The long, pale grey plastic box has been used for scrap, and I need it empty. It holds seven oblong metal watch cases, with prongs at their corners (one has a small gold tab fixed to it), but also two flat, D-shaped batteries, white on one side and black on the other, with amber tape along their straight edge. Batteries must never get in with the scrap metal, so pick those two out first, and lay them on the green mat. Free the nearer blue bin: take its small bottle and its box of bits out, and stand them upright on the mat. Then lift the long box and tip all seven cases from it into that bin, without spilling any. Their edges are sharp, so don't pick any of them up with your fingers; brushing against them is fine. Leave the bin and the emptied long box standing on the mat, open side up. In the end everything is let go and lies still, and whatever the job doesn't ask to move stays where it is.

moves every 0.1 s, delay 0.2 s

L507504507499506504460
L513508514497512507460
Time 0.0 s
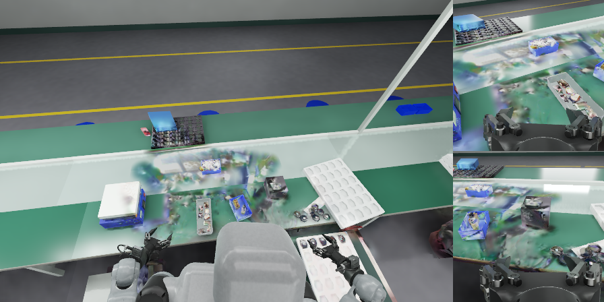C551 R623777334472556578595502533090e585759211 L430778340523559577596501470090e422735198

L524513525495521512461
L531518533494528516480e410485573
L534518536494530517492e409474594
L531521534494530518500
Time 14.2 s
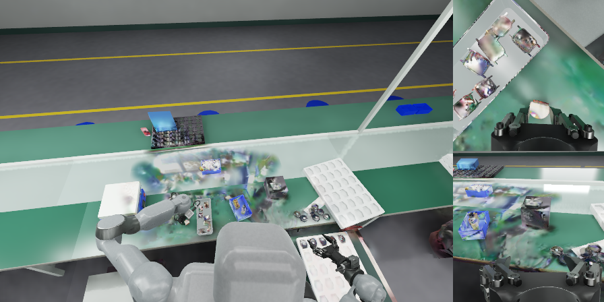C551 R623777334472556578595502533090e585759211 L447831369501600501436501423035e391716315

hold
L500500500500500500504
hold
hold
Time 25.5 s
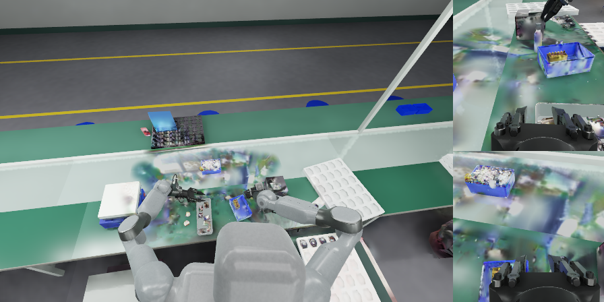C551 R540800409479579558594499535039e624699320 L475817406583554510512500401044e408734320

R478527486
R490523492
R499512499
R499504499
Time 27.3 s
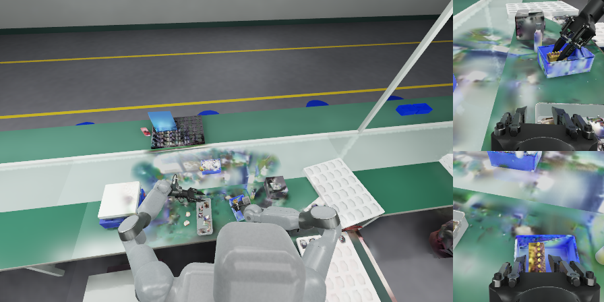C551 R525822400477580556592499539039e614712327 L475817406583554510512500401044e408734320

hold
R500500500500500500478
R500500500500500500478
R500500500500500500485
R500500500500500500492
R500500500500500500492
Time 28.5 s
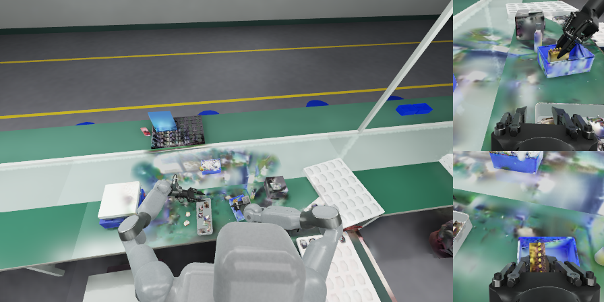C551 R526815398477581555592499540026e617708324 L475817406583554510512500401044e408734320

R558475501
R577495498
R577499497
R561520498
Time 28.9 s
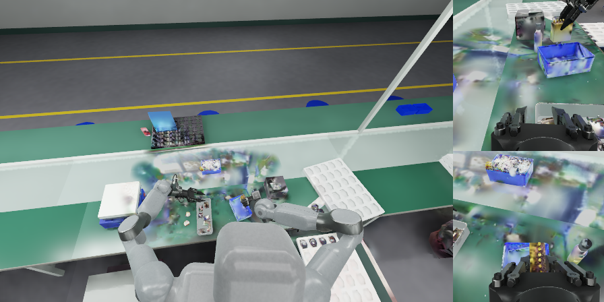C551 R539803398475580555591500541026e628700317 L475817406583554510512500401044e408734320

R546540499
R524547495
R511543496
R500529498
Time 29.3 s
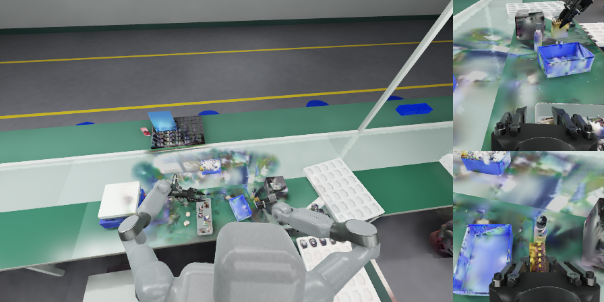C551 R560812398476579557592499540026e636699307 L475817406583554510512500401044e408734320

R499519498
R499509499
R499503499
hold
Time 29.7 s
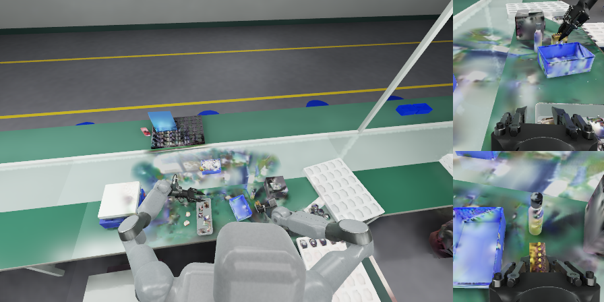C551 R562822397477580556592499539026e634703309 L475817406583554510512500401044e408734320

hold
hold
R500500500500500500517 L502502500500500500476
R500499500500500500517 L504504501500500500476
R500488500500500500513 L507509502500500500484
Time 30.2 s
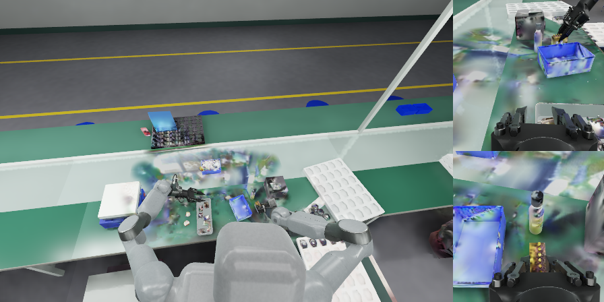C551 R562823397477580556592499539027e634704309 L475817406583554510512500401040e408735320

R500477500 L509514503
R501466503501491501500 L507518502
R502461503501481501500 L504520501
R510465507501473500500 L499520499
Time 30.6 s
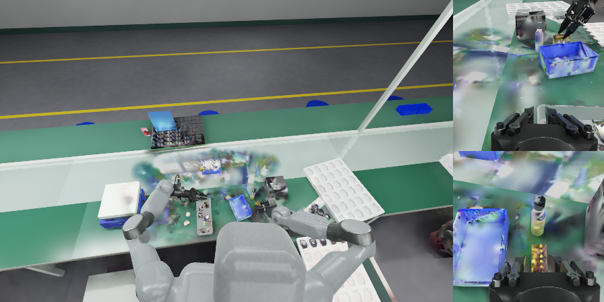C551 R560818396474580554590500543041e635701307 L479820407584554511512501401021e412736322

R512470510502467500500 L498518498
R517475515502466499500 L497515497
R516477517502465499500 L498512496
R513479519502466499500 L498508496
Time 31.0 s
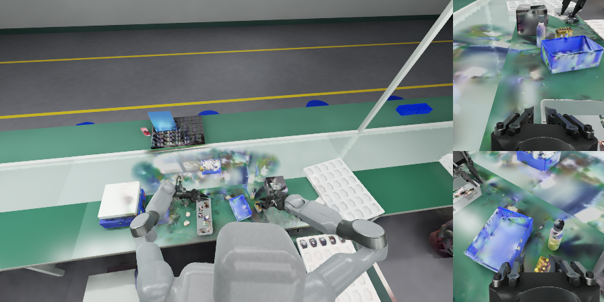C551 R560805395451579537562502578041e637693305 L479825408584554511512501401021e418738324

R513482520501468499500 L499506495
R510489517501477499500 L499505495
R507495515501486499500 L499505495
R502499505500493499500 L499505495
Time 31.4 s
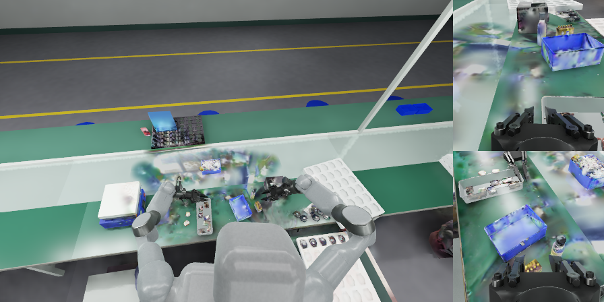C551 R565796401438578509515500599041e629690316 L479827409583554511513501401021e419739325

R501500504 L499505495
L499504496
L500502498
hold
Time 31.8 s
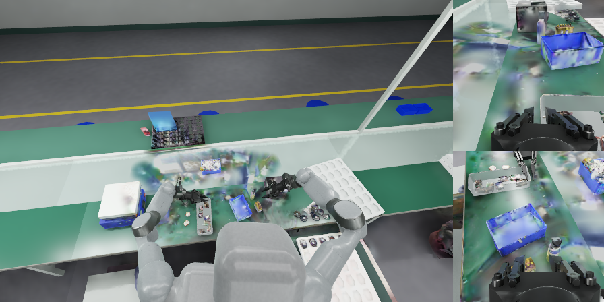C551 R566796402438579505508500600041e625690320 L479827408583554511513501401021e419739325

hold
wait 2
L500500500500500500479
L500500500500500500479
L500500500500500500489
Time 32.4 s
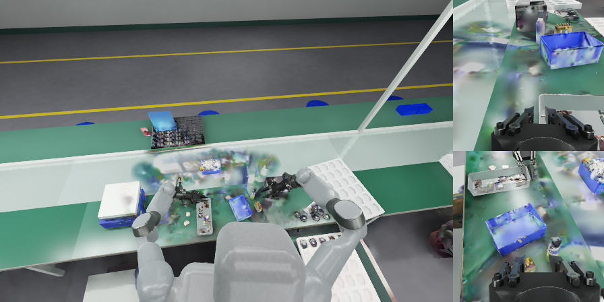C551 R566796402439579505508500600041e625690320 L479828408583554511512500401016e419739325

hold
hold
hold
L500492500
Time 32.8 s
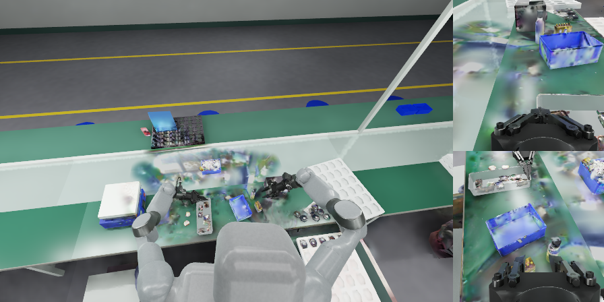C551 R566796402439579505508500600041e625690320 L479828407583554510512500401003e418739324

L500485500
L504469501505501500498
L509457504508501500498
L519447506516500501498
L527441510523499502498
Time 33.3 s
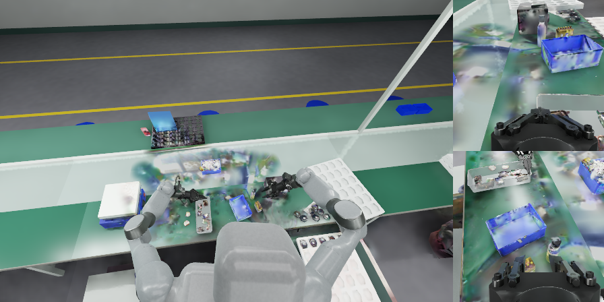C551 R566796402439579505508500600041e625690320 L478821408582555514514504401003e410736320

L535439508525500501498
L538444508526499502498e482498478
L540446511525497503498e491504484
L541446512524496502498
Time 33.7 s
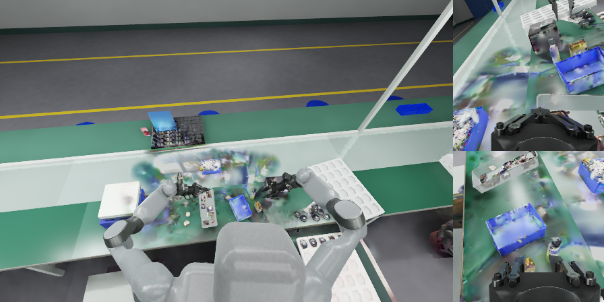C551 R566796402439579505508500600041e625690320 L487798414577551538517541410003e396730311

L543447515518496502498
L542452515511496501498
L544451520511496501498
L544448524512495501498
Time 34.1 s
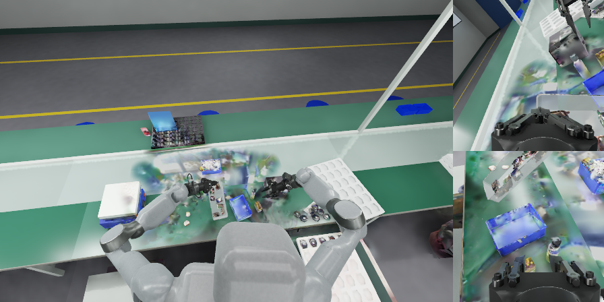C551 R566796402439579505508500600041e625690320 L499784419572544554520561423003e396732310

L540456522517496504498e524510517
L536464518522497506498e523512513
L527475514523496506498
L524486508523497508498
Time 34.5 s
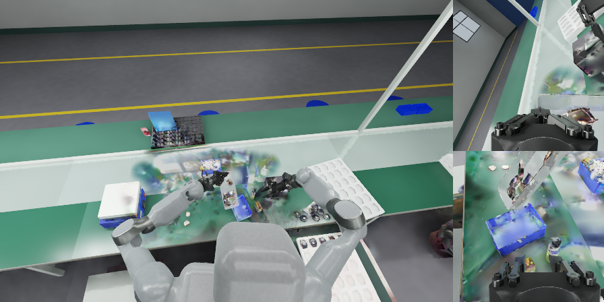C551 R566796402439579505508500600041e625690320 L515768428565535568521577440003e404735316

L518494504517499507498
L513495503512500505498
L504496503507499502498
L502497501
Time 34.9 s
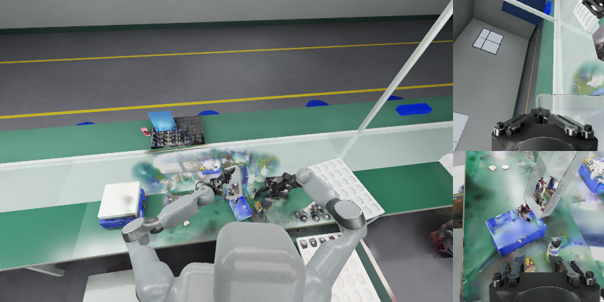C551 R566796402439579505508500600041e625690320 L524762432559519578513594468003e411738319

L502497501
L502497501
L501497501
L501497501
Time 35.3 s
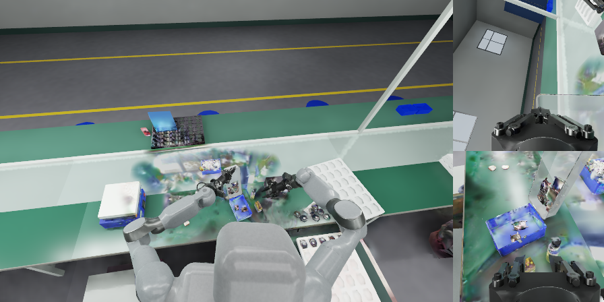C551 R566796402439579505508500600041e625690320 L524762432559518579513594469003e411739320

L501497501
L500497501
L499498501
L499498501
hold
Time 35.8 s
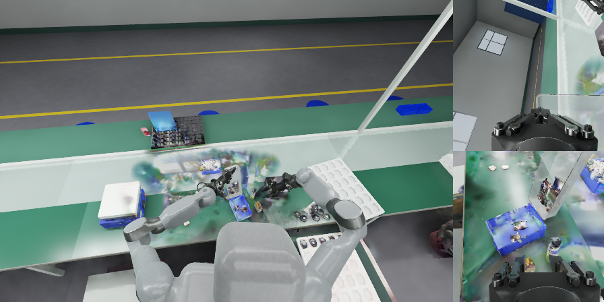C551 R566796402439579505508500600041e625690320 L524762432559517579514594469003e411739319

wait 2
L503498494503500502498
L505497488506500503498
L512499477510501504498
L515504471512501506498
L515509470511501506498
L513508473510501505498e504514489
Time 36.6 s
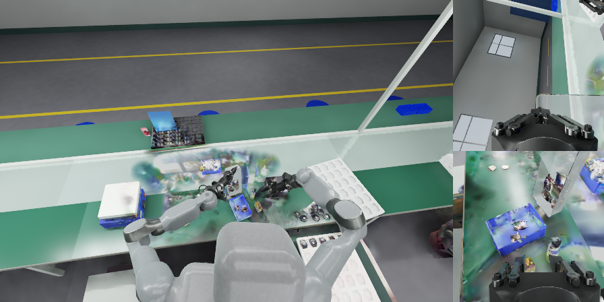C551 R566796402439579505508500600041e625690320 L526758428557509581509598483003e411740318

L512507475509501504498e504516488
L511507476508500503498
L511504475510500504498
L513505472510501505498
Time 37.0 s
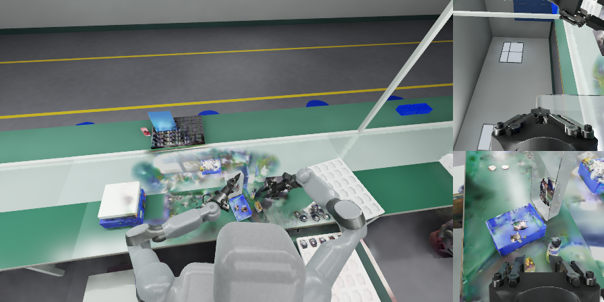C551 R566796402439579505508500600041e625690320 L530760418557500582501600499003e412744315

L515507469511501506498e507518484
L516507467513501506498e509523479
L515511464513500505498
L514512464515500506498
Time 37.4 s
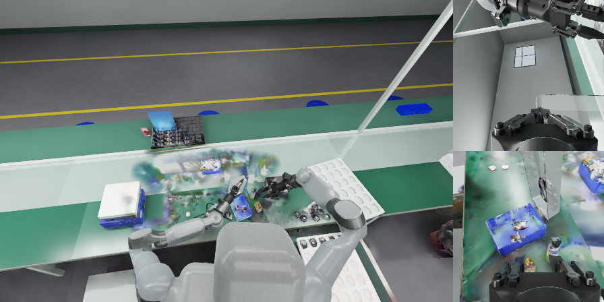C551 R566796402439579505508500600041e625690320 L535759407558489581493598518003e414749311

L517517460515500507498e513522477
L518521457515500508498e517532462
L516526459515500507498
L513528462516499507498
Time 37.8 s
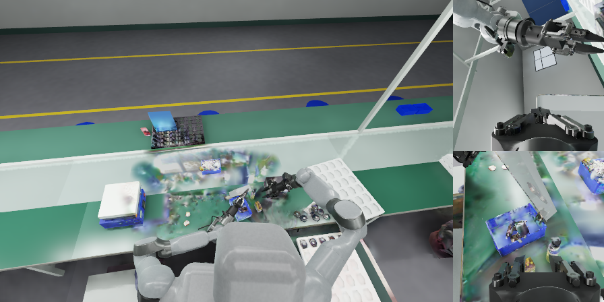C551 R566796402439579505508500600041e625690320 L543762389561473575484588545003e420759300

L511532466517498508498e529530448
L510535469516498508498e534527447
L505532480511498507498
L502526488507499505498
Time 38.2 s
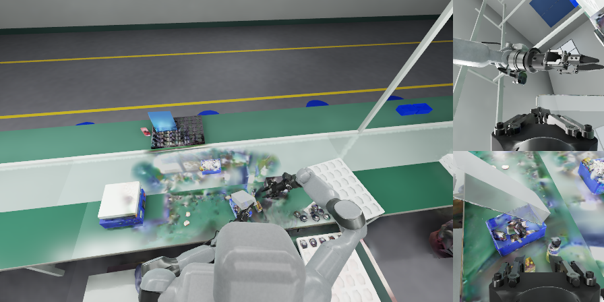C551 R566796402439579505508500600041e625690320 L549769375564461566476572566003e429769285

L500513494504499502498e514506483
L500507498e508504488
L500504498
L500502498
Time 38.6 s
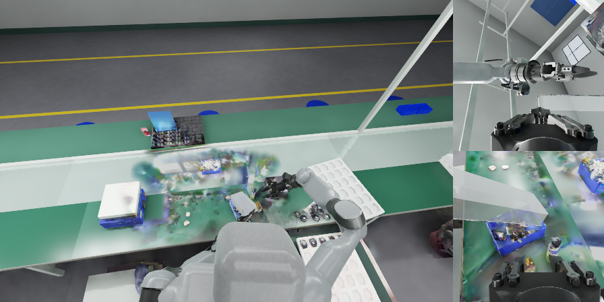C551 R566796402439579505508500600041e625690320 L550777371565457563472563572003e437773276

L501502498
L501502498
L501502498
L501502499
L501501499
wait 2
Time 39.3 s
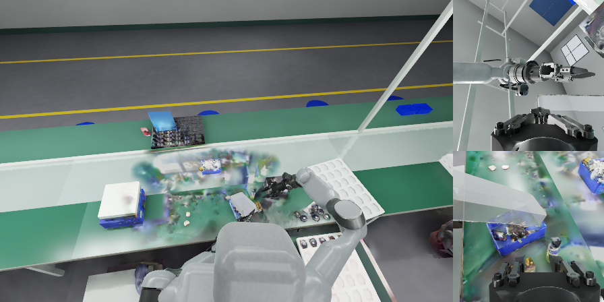C551 R566796402439579505508500600041e625690320 L550777371565458563472564572003e437773274

L494486503495501498498
L489472507490501496498
L479452513482501491498e478496475
L472441518474501488498e477495471
L464443520472500486498
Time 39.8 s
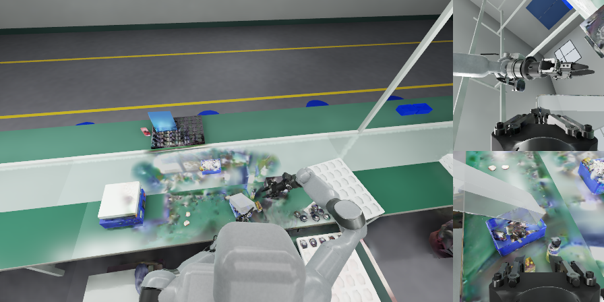C551 R566796402439579505508500600041e625690320 L546771374565467569476577559003e430772271

L465450520472501486498
L466467519471502487498
L466474520472502487498
L465487522471501488498
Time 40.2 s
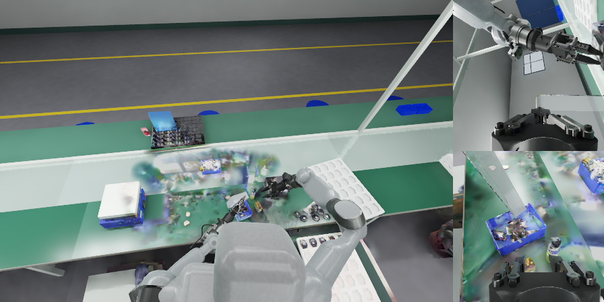C551 R566796402439579505508500600041e625690320 L533757383561488578491597522003e423770266

L465492523471501488498
L464497526472501489498
L463502527472501489498
L462513528471501490498
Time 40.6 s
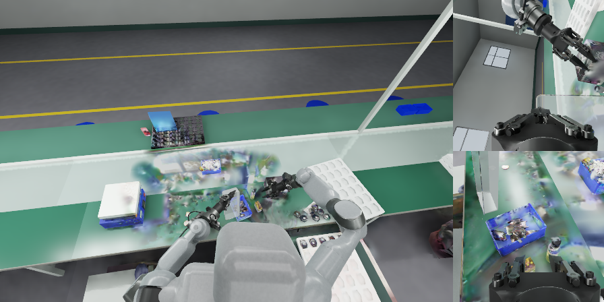C551 R566796402439579505508500600041e625690320 L520757390563515576509596473003e419768268

L461521530471501491498
L460531531470500491498
L460538531469500491498
L461546530469500491498
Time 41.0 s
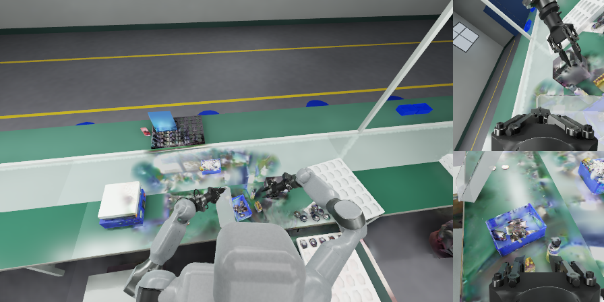C551 R566796402439579505508500600041e625690320 L505768399571540558521567429003e419766281

L462551530470500492498
L466557526473499493498
L471559524476499493498
L478564517480501494498
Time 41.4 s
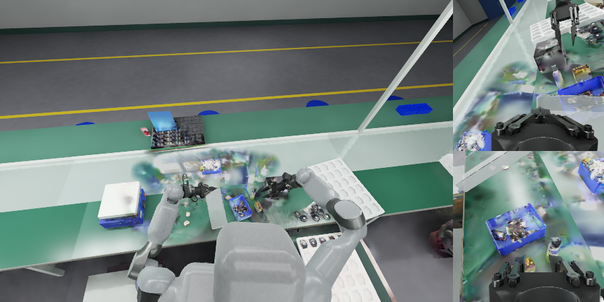C551 R566796402439579505508500600041e625690320 L491790409577552537525527407003e421762296

L480565516483500496498
L487558511488499497498
L492550507494499498498
L496536505
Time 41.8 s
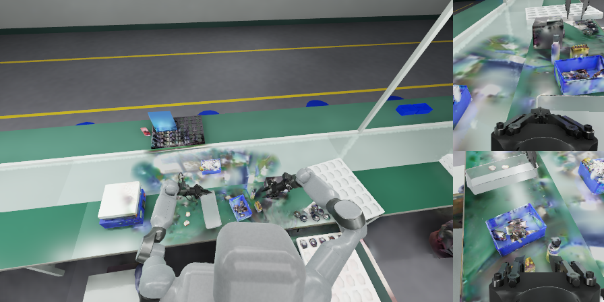C551 R566796402439579505508500600041e625690320 L485814413581554523525505403003e426758308

L497524504
L499507505
L499501505
L499500504
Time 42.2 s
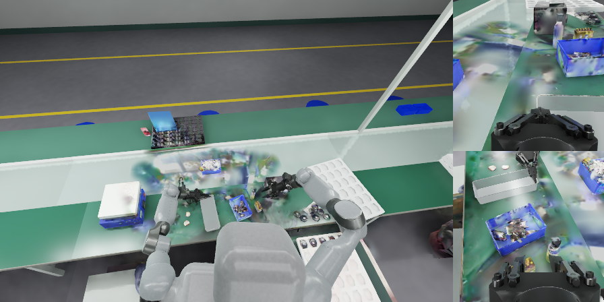C551 R566796402439579505508500600041e625690320 L484827413582554521525501403003e431755315

L499500503
L499501503
L499500502e497496504
hold
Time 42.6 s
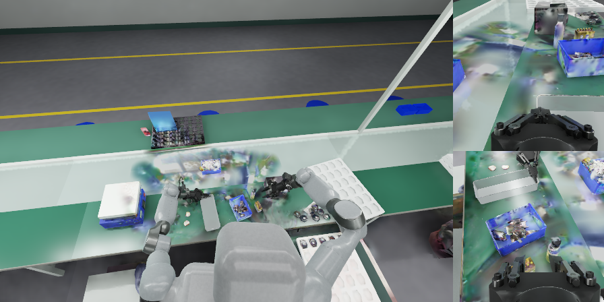C551 R566796402439579505508500600041e625690320 L484827414582554522525501403003e431755316

hold
hold
hold
L500500501500500501528
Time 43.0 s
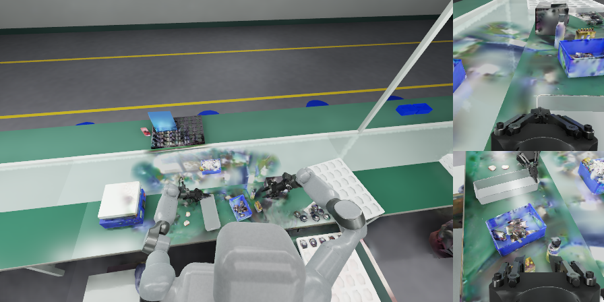C551 R566796402439579505508500600041e625690320 L484827414581554522526501403003e431754316

L500499501500500501528
L500488501500500500522
L499479501500500499506
L499465495
L498454489
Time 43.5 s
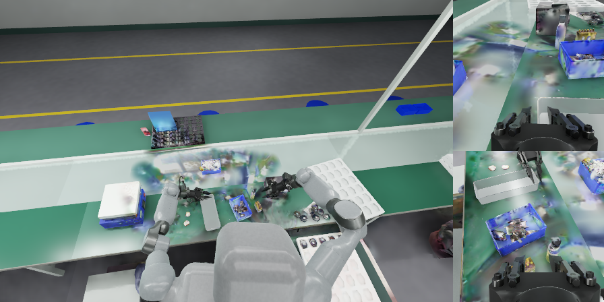C551 R566796402439579505508500600041e625690320 L484823415581554522526501403029e428755314

L498454486
L499460484e474500479
L500476485e477497484
L499487488
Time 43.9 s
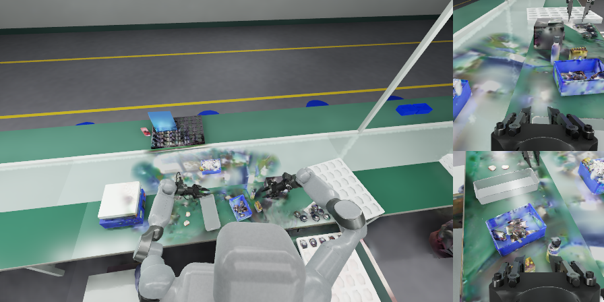C551 R566796402439579505508500600041e625690320 L483808411581554522526500404029e422756308

L502496491
L501500495
L500502497
L500502497
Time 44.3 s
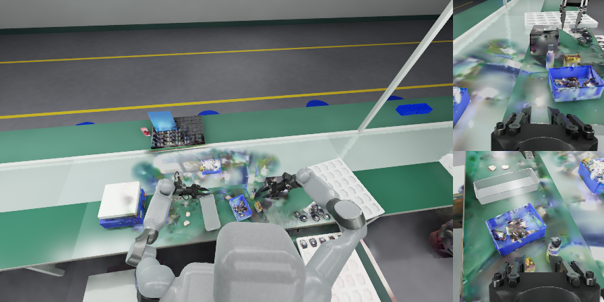C551 R566796402439579505508500600041e625690320 L482802408581554522526501403029e417755304

L500502497
L500502498
hold
hold
hold
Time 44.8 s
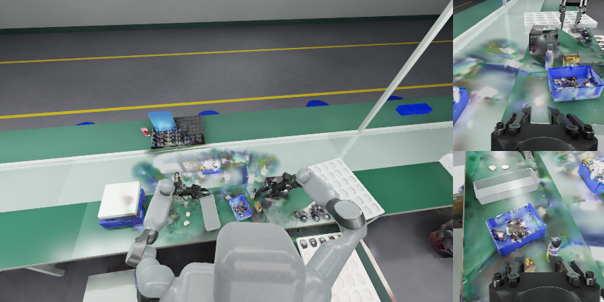C551 R566796402439579505508500600041e625690320 L482802407581554522526501403029e416756304

hold
hold
hold
hold
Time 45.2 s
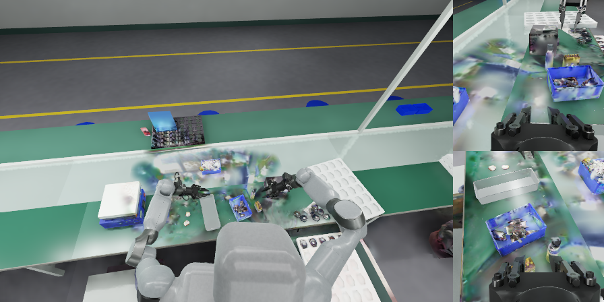C551 R566796402439579505508500600041e625690320 L482802407581554522526501403029e416756304

hold
hold
hold
hold
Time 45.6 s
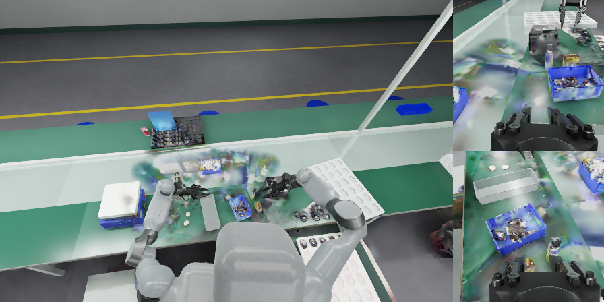C551 R566796402439579505508500600041e625690320 L482802407581554522526501403029e416756304

hold
hold
hold
hold
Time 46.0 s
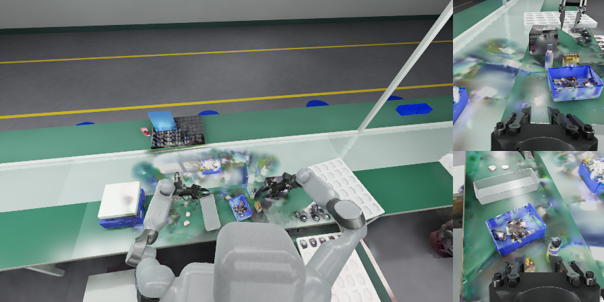C551 R566796402439579505508500600041e625690320 L482802407581554522526501403029e416756304

done
